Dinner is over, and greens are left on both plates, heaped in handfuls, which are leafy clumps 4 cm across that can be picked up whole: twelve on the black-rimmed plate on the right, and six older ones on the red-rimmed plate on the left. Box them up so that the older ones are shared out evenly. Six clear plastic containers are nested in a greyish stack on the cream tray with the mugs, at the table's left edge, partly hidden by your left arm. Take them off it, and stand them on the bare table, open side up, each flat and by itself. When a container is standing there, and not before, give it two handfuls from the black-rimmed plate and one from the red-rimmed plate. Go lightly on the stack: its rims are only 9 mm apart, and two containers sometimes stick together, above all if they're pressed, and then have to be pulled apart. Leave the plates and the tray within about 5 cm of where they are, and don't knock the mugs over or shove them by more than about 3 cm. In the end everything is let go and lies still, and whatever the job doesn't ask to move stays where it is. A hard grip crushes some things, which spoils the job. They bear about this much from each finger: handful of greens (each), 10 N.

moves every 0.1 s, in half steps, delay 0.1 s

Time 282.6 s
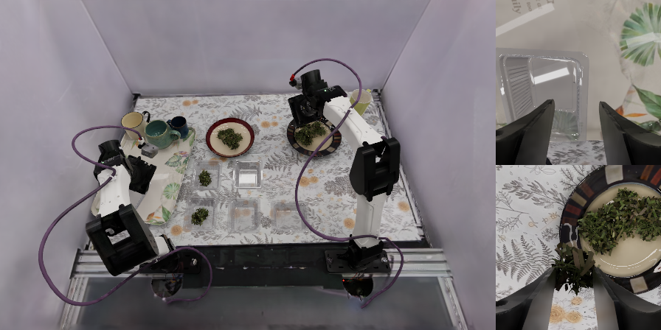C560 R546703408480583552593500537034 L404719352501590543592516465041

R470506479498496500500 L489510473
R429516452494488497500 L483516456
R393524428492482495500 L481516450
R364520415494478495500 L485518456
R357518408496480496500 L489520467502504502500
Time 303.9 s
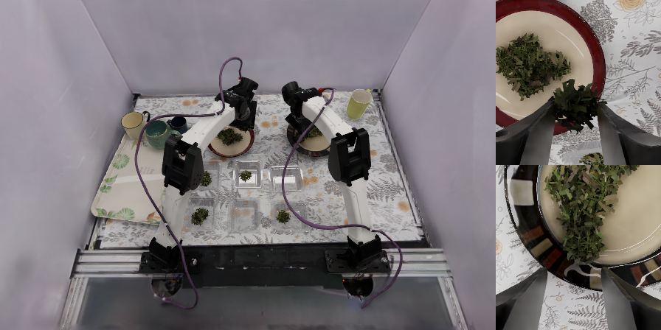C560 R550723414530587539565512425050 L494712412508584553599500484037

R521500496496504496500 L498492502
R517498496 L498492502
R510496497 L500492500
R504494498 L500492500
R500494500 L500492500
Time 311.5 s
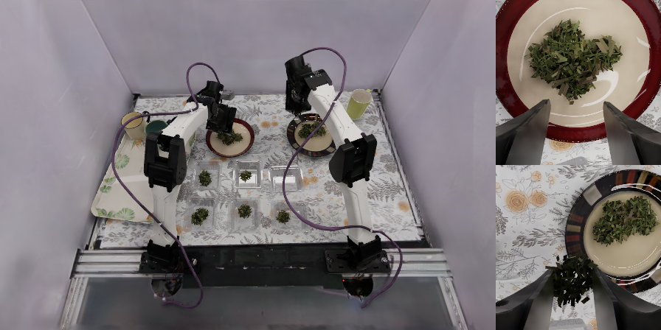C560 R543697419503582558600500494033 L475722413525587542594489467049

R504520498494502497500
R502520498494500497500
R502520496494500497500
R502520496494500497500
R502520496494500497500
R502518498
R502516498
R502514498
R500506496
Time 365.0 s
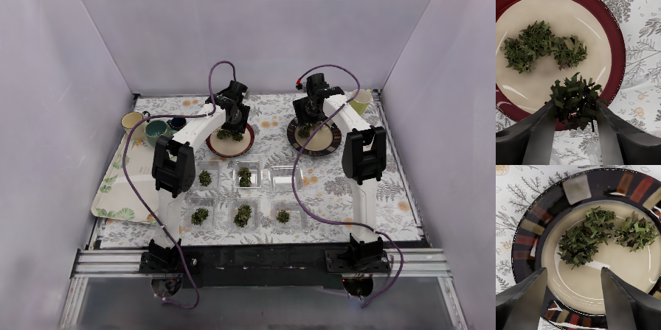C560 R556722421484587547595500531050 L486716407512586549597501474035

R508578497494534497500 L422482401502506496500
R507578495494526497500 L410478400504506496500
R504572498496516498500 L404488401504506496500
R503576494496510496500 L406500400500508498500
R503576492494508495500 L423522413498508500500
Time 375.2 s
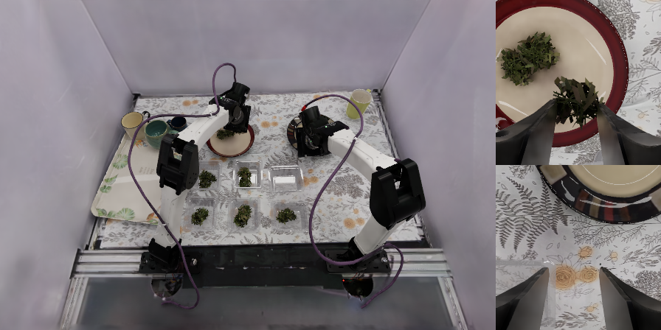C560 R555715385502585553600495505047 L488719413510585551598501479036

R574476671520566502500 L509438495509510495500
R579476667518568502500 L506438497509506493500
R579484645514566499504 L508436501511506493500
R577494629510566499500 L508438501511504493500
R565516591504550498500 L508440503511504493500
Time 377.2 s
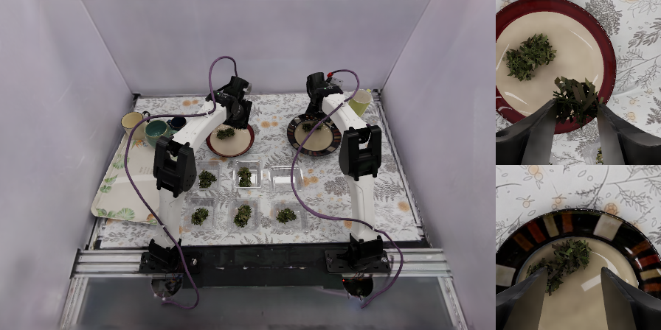C560 R573722430533577554586499448050 L489711412515584553596500474036

R496496500
R496496500
hold
hold
hold
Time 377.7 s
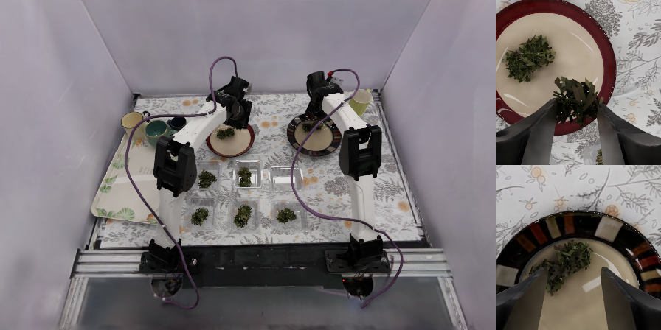C560 R573722431533577554586499448050 L490711412515583553596500474036

R498502496
R498502498
R498502498
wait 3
R498514500 L492500481
R500528502 L486502462498502502500
R500548504 L465502414496504502500
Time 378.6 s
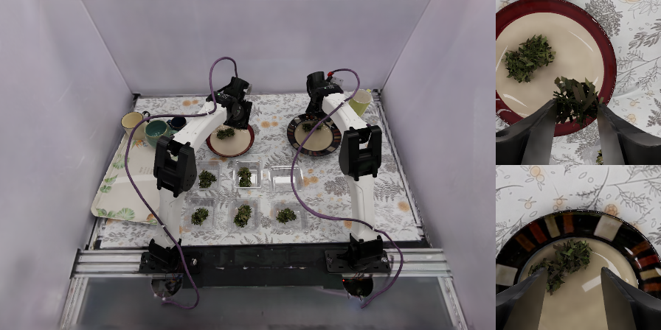C560 R573722431533577554586499448050 L489713411514584552596500473036

R500568504 L452482382500508500500
R500574504 L443466357504512496500
R499572506 L445456355509514495500
R499564506 L445470355509514495500
R497558506 L445490351502514496500
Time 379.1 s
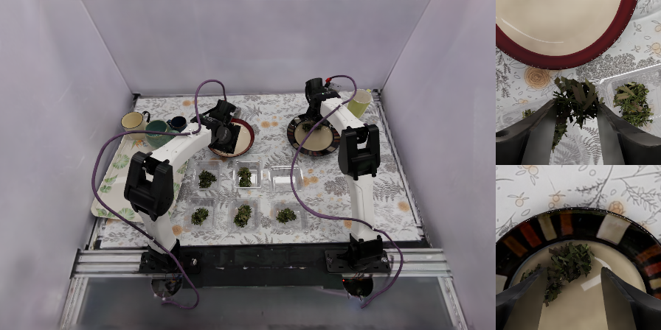C560 R573730431534578553586498448050 L477714384514587547595501469036

R498552504 L442504345498514498500
R498550504 L440506343496514500500
R500540502 L439508339494514501500
R500532502 L435510332492516503500
R500526502500502500495 L438528341487514505500
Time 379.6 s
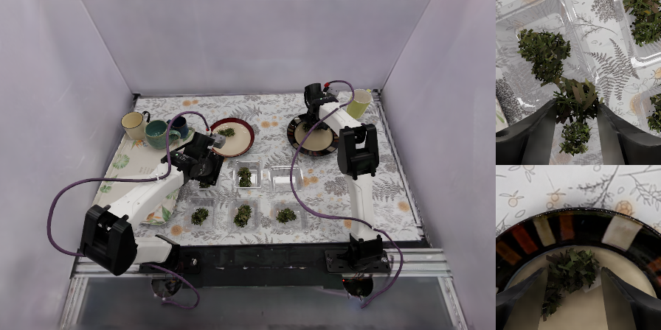C560 R573735431533577554586499448050 L465713354519586548593500462036

R500526500498500500495 L440544349483514506500
R500526498498500500494 L457576391483510508500
R500522500498500500494 L471600429483506508500
R500516500500500500494 L486594462485504506500
R500514496498500500494 L496572485492502503500
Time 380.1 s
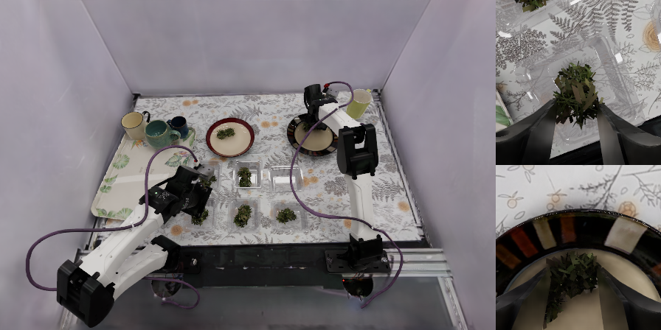C560 R573736432533577554585499448042 L456723332521588543590500457036

R500514496498500498494 L504532502
R501514494498500498494 L507512507
R503512492496500498494 L506506505500500498514
R505512492496500500494 L504508500498500500512
R503510490494500499495 L500510496496500500509
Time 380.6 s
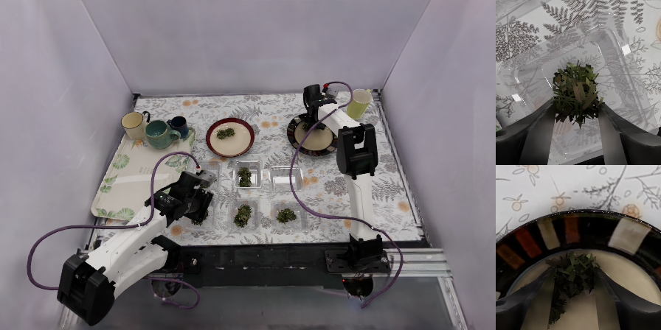C560 R572736432533576555585500448035 L456728332520588543590500456043

R503510490494500499495 L500508496
R503508490494500499507 L499490494
R503506490 L501470494
R503506490 L502422504
R503504490 L504374517500502500500
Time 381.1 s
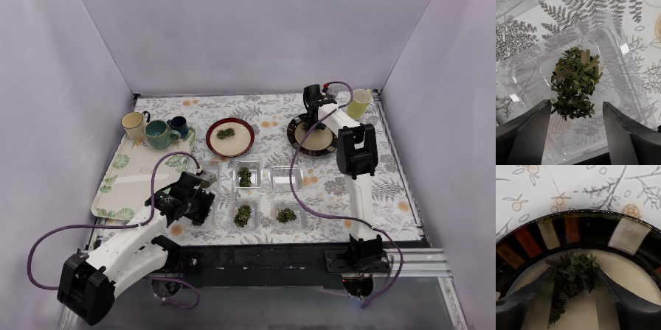C560 R572736432533576555585500448035 L456728331521589541590500456048

R501488492498500500500 L513386572502512498500
R500472496502500500500 L514430612500524498500
R500434498508500503500 L511484642496532502500
R500398500516500504500 L523498661502540498500
R492358499526500505500 L537482679515546490500
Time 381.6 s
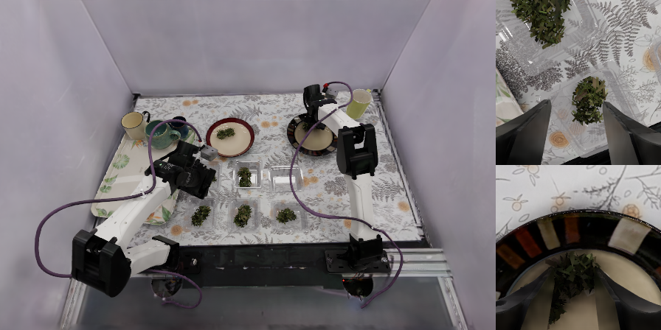C560 R572736432534576555585500448035 L458715348523590536587498450048

R482316500535498508500 L544464690524546484500
R462318496523476506500 L544462696524546484500
R449338491510456505500 L540472691522546486500
R426386474490434501500 L537478683517544488500
R408420460478422498500 L534480677515544488500
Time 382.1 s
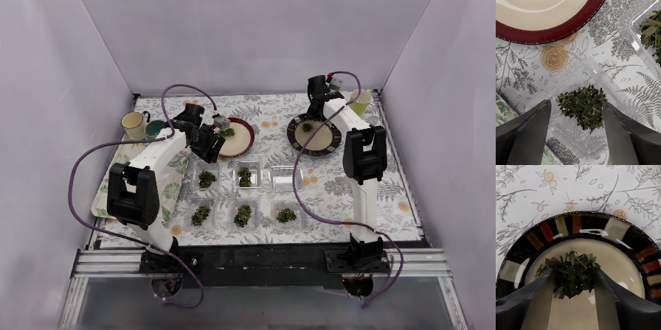C560 R572721431530572562587505452035 L465715380536587534574497432048

R406434454476422497500 L531482664513542487500
R412436457478426500500 L529488648509542489500
R433438467484442500500 L521512607503534492500
R450446475490456501500 L515532572497526494500
R468462481494470501500 L505540527492516495500
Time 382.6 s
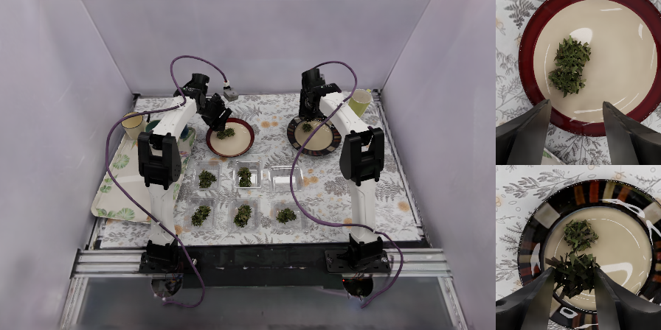C560 R558714425508581558599499489035 L472716418549581534555502416048

R475476485494478501500 L501534506492510495500
R479474492498484504500 L496512498496504496500
R480470498502488504500 L494494499
R482464500503490506500 L494492499
R482460502505490507500 L494492497
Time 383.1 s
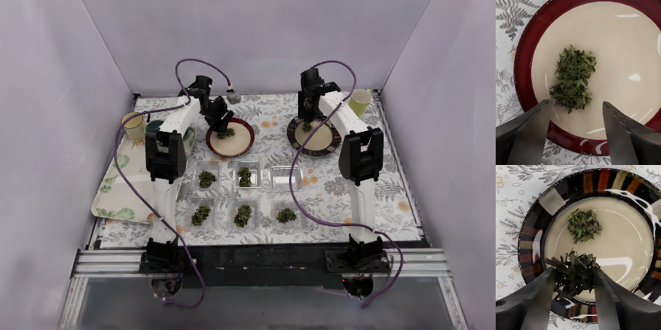C560 R557715423505584554600497496035 L473723420550581529551499414048

R484462502506492505500 L494492497
R488470501506494503500 L494492499
R492480497 L494494497
R496486498 L496494498
R502484498 L500494498
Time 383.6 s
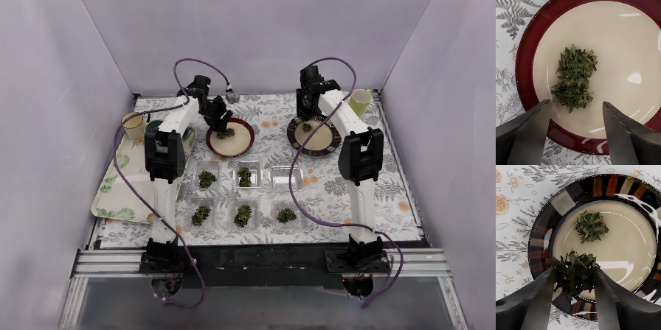C560 R555712423501584555600499500035 L472723421552581529551499414048

R504486498 L502496496
R504486498 L502496496
R504486500 L500496496
R504490498 L500496496
L500496498
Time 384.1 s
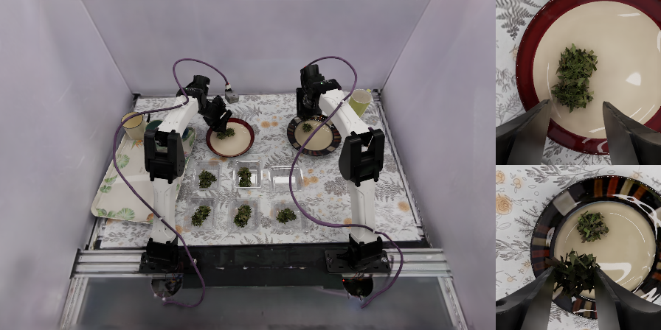C560 R554710423500583556600499501035 L472722421552580529551498414048

R502504500 L500496498
R502510500 L500496498
R502510500
R502510500 L500496500
R500508500 L502496500
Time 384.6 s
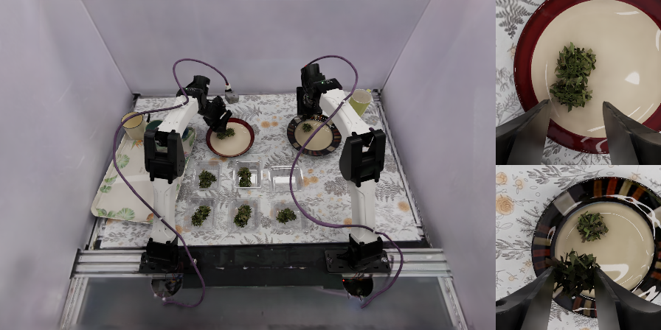C560 R554709423500582557600499501035 L472723420552581528550497414048

R500508500 L502496500
R500508500 L502496500
R500506500 L500496502
R500504502 L500496502
L500496502
L500496500
R491504487498496500500 L498510504
R485506470498492500500 L495522506
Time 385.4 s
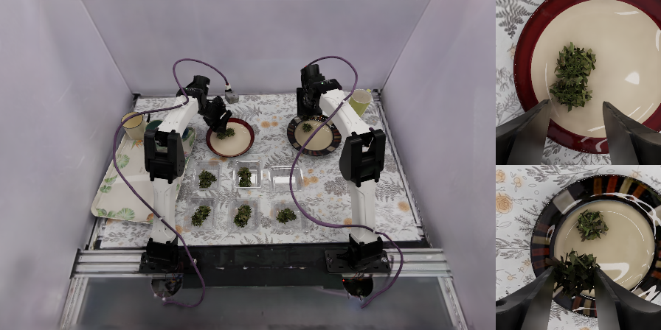C560 R555710423501583556600499501035 L472723420552581528550497414048

R468508426496482500500 L493542507
R447494394498472502500 L491558511
R425474369502462502500 L490560515
R413464368506456505500 L490556517
R414476366504456504500 L492556517
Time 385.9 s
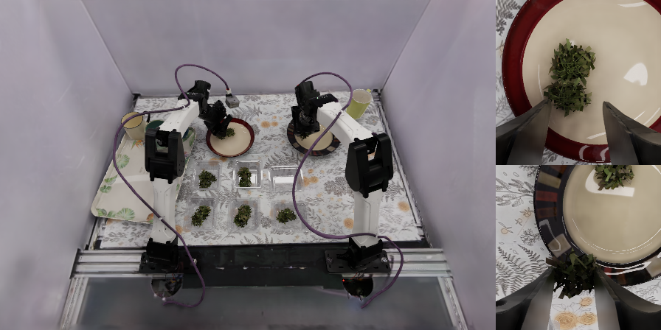C560 R549716403497588548599497513035 L472728419552581527550497413048

R418494363500456504500 L490562515
R424508361496458504500 L493562511
R428512362494460501500 L493562511
R443530395498468504500 L493556509
R456550425500478504500 L491550507
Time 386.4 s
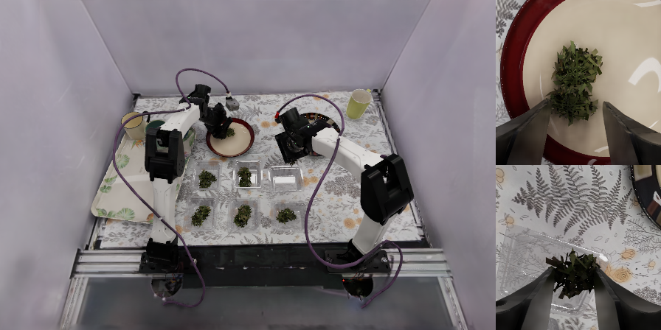C560 R535716374484589542592498540035 L472732421552580530550499413048

R476576465500488504500 L491548505496500500495
R485590492 L492550503494500499495
R487572511504498504500 L492548501494500499494
R484560514506498505500 L492548501492498499494
R484538514 L492542499494498499495
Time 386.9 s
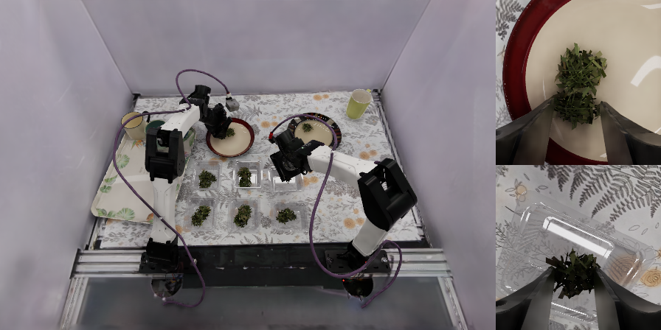C560 R532728365481590539589499546035 L472734422552580530550500413042

R487522511 L494526497496500500494
R489514509500500502514 L496514496496500502494
R494516503498500500512 L498516496496500504494
R496516500496500498509 L499514494496498504495
R496516500 L497514494496498504507
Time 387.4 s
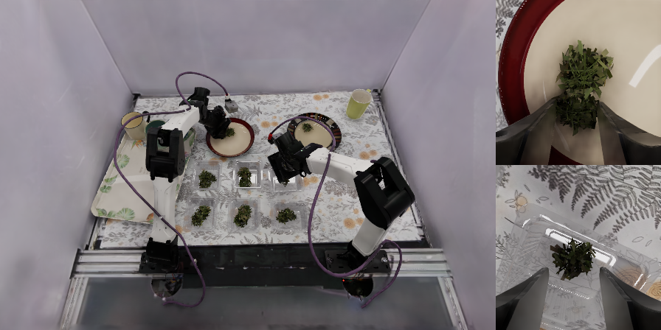C560 R531730367479588542589499546047 L471736422553579530550499413037

R496496500 L499512494
R496472500 L499510494
R496416504 L498510496
R496370504 L498508496
R518364542504502502500 L498508496
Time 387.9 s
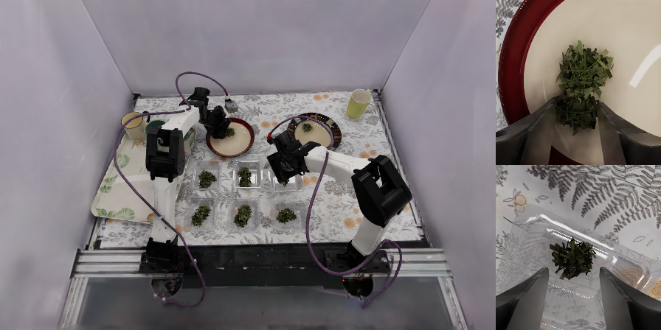C560 R531729367480590540588499547047 L471736422553579530550499413037

R545378571504506502500 L496508496
R576428603502508500500 L498492498500498502500
R597472625498512498500 L498476500504498502500
R595506633494508495500 L500438504510498501500
R587514632494506497500 L499404506518498500500
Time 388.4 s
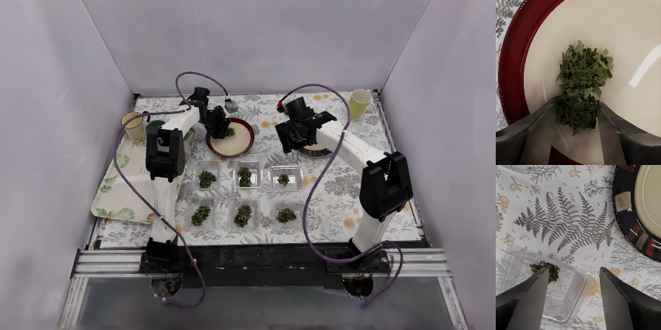C560 R536710385479585547591500541047 L471736422553579530550499413037

R578502637498504500500 L506362503528498497500
R578488641504504502500 L512320501539498496500
R574490635504504502500 L535316490530476497500
R572500622502506502500 L558328484518454498500
R555522588 L582370466502434498500
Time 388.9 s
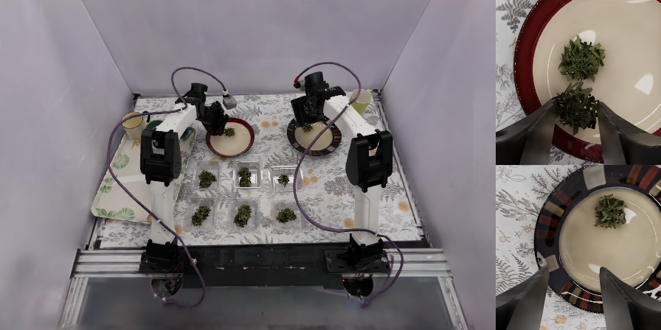C560 R554713418483585551594499533047 L471725420551578536554504416037

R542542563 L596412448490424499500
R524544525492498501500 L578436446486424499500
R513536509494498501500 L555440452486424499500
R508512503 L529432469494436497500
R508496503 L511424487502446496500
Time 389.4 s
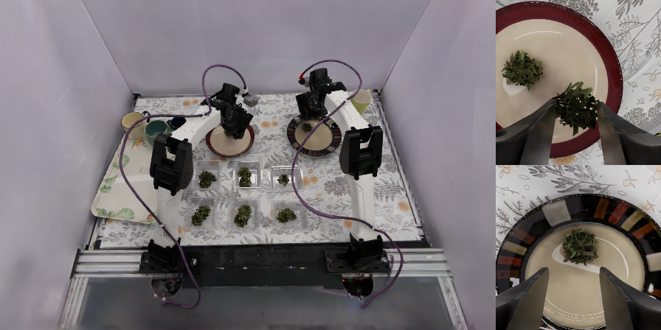C560 R559722429484586549595499532047 L490721409533585540577500437037

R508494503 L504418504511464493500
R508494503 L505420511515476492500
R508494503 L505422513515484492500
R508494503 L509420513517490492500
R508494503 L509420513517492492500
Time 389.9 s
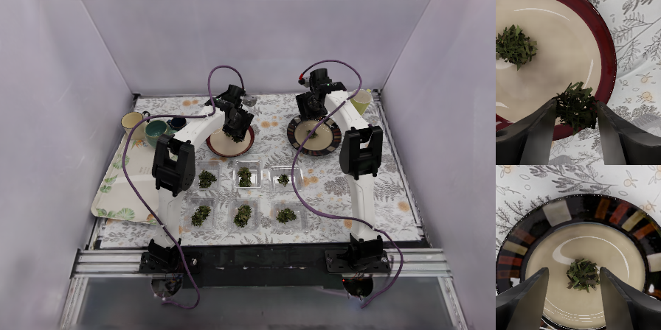C560 R559722429484586549595499532047 L489721407525588541587498450037

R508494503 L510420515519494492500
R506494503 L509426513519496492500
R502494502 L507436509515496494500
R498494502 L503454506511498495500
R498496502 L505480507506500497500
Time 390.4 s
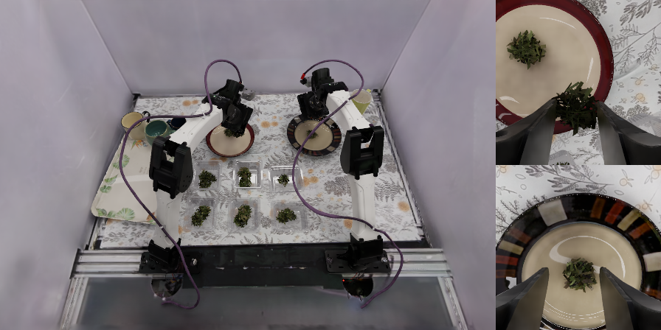C560 R560722429484586549595500532047 L489712408526584547588499453037

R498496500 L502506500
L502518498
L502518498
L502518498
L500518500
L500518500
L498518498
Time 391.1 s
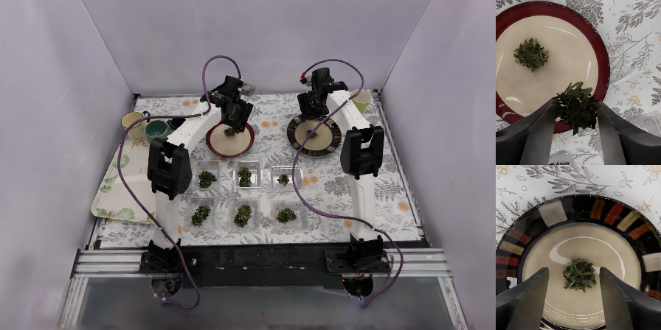C560 R560722429483586549595500532047 L490708409527582550589499454037

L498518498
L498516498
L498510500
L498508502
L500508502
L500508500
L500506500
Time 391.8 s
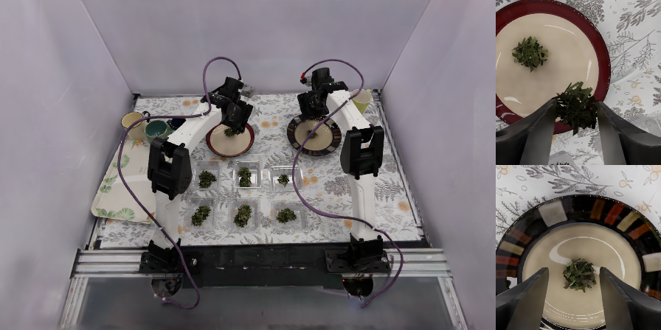C560 R560722429483586549595500532047 L490710409527583549589499454037

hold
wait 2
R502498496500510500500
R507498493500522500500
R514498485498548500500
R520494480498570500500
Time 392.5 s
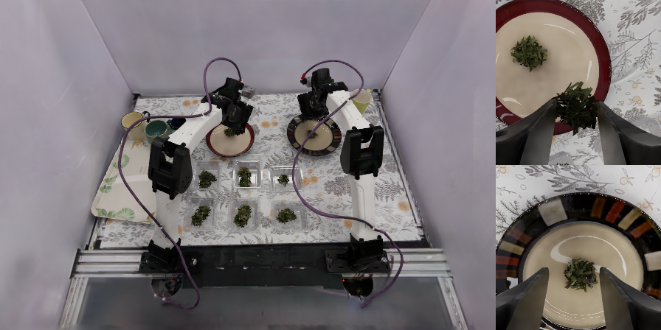C560 R560724428485587548596501529047 L490711409526583549589499454037

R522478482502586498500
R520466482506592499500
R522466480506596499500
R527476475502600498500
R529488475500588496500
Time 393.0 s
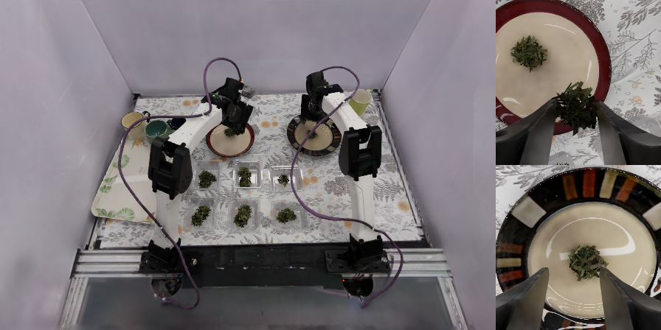C560 R562724425506588547599501485047 L490711409526583549589499454037

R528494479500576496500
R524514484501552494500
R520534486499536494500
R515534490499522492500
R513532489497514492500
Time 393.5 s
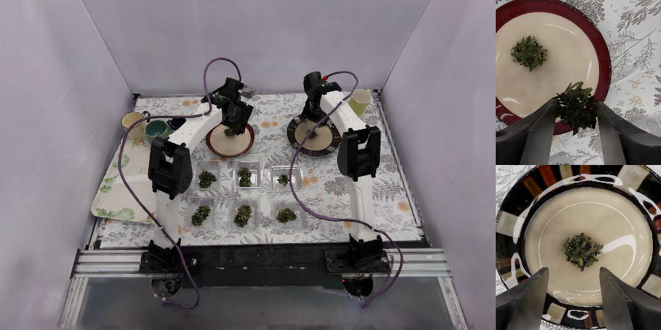C560 R565723422521588543588502453047 L490711409526583549589499454037

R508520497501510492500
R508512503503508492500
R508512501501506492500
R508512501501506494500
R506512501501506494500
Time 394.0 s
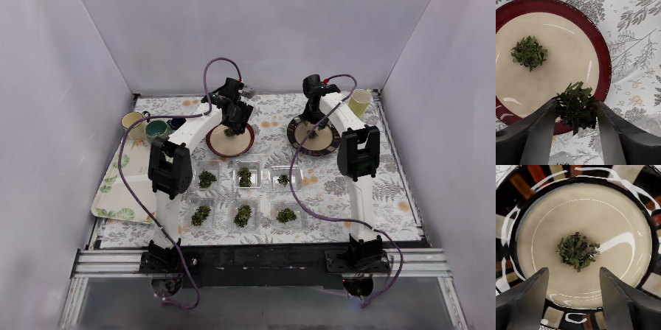C560 R565725421523588542587501450047 L490711409526583549589499454037

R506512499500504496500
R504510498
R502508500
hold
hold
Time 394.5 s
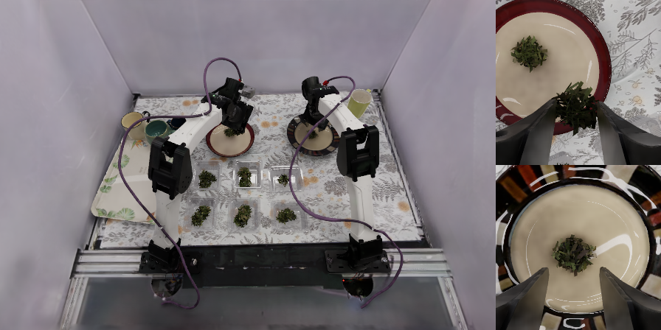C560 R566726421526587541586499448047 L490711409526583549589499453037

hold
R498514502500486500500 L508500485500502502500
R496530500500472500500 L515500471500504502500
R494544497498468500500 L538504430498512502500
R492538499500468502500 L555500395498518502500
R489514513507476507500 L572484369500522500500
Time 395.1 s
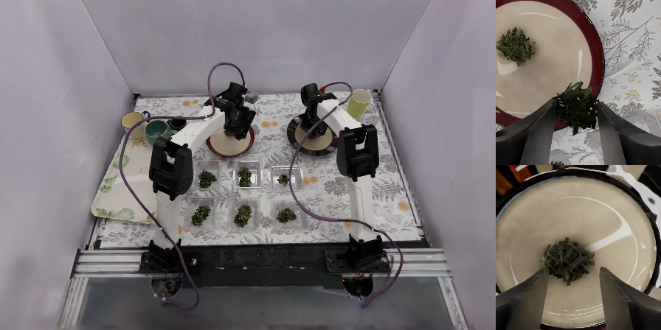C560 R567735419525588540589495455047 L492715403526586544587499450037

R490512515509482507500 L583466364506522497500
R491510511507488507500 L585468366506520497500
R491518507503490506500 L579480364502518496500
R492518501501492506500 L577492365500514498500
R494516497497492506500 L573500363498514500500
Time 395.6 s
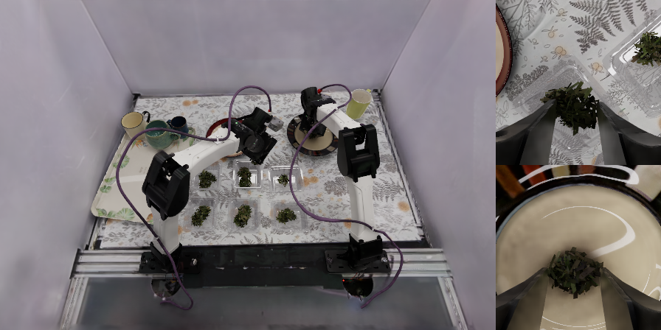C560 R566737421522586546592497460047 L509714374532587537574501433037

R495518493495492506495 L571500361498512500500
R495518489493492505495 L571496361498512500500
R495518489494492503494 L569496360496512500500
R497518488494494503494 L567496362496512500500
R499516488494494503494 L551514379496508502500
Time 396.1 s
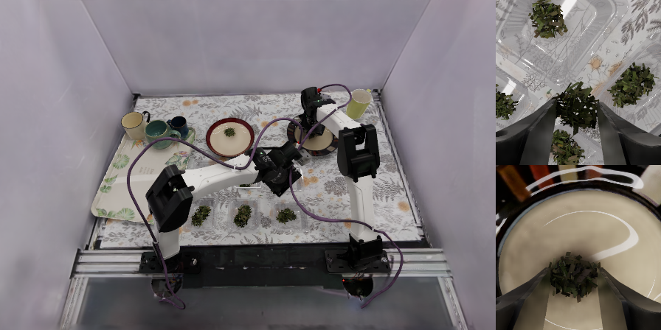C560 R565737422520586547592499462040 L527715345536589529561501420037

R501516486492496501494 L539532400496504502500
R502516484492496501494 L518560442
R502516484492498501494 L505586476498492504500
R502516484492498501494 L498584500498488502500
R502516484492498501495 L501570506500488500500
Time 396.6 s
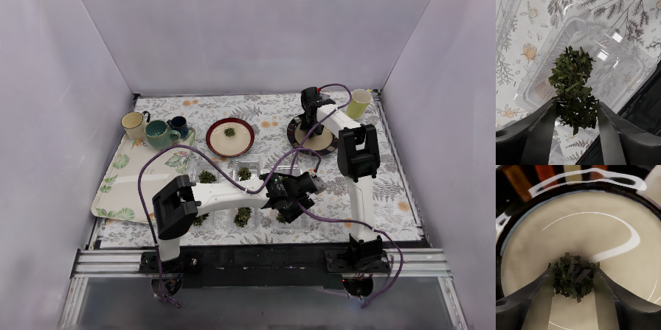C560 R565737423520585548593500463035 L533722327537590524553500415037

R504514484492498501495 L505540507500490496500
R504512484492500501507 L507518509500492496500
R504512484492500501500 L505510507500492496514
R504510484492500501500 L500512504500492500512
R504510484492498501500 L498514504500492500509
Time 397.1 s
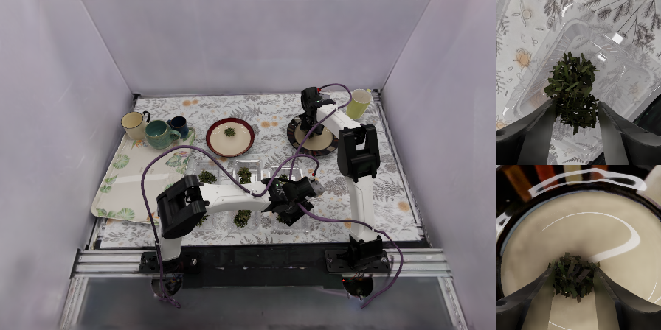C560 R565737423520585548593500463035 L534728328538589525554500416044

R504508484492498501500 L496514504500492500500
R503492488496500502500 L496498502500494502500
R501474490500500502500 L496480502
R501436494508498505500 L493430505
R500398498515498506500 L493384509
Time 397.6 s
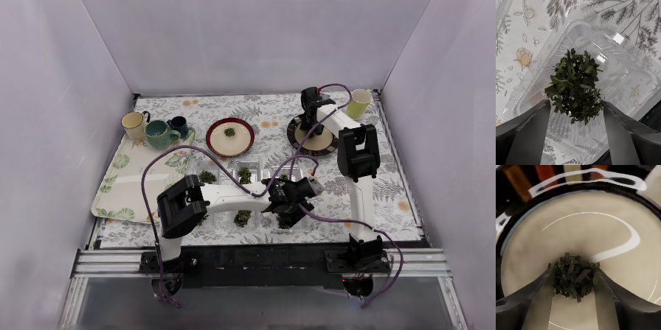C560 R565737422519585548593500463035 L533728328537589526556500417049

R495356493525496509500 L470382555500490498500
R490316497537496510500 L438404596502480498500
R477328471528472505500 L400444630502474500500
R463360450516450498500 L393464642502476500500
R459408435503438492500 L401472634502482498500
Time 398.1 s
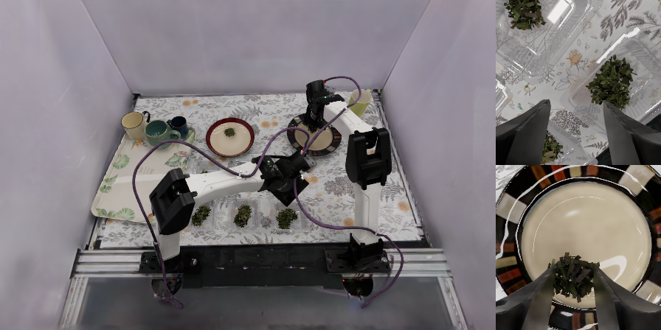C560 R564720418514582556595505468035 L526715344533589532568501427049

R451448427495434489500 L408476627502484496500
R456464441495446491500 L414478626502486496500
R469464454497458494500 L420478630503486494500
R480456476504474496500 L425478639505488492500
R489452489506484499500 L429484641505488492500
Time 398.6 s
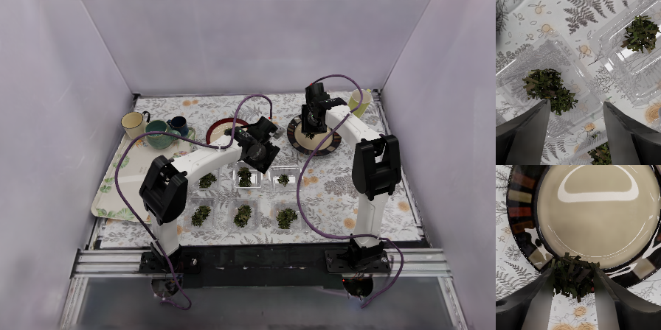C560 R558717407501585553600499498035 L506714372526588539581502442049

R491452493508490501500 L427488641505488494500
R490452499510494503500 L431486642505486494500
R490452499510496503500 L431482642505486494500
R492450499510496503500 L425484637503486494500
R492454499510496503500 L426492625500486496500
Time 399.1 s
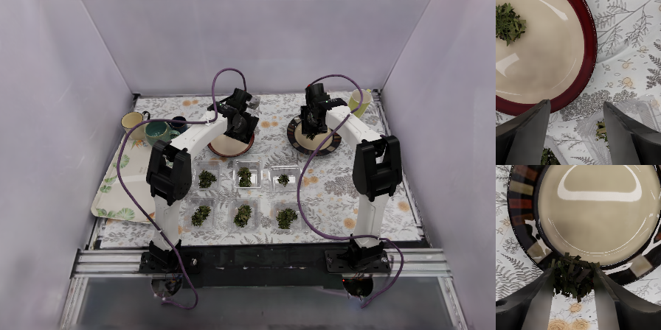C560 R558717406501585553600498502035 L492715399521587545590502456049

R494466501508498503500 L430498615500486496500
R496484504 L449518585498492498500
R498500504 L465534561
R500504504 L485536529496506498500
R500504504 L499528514496508498500
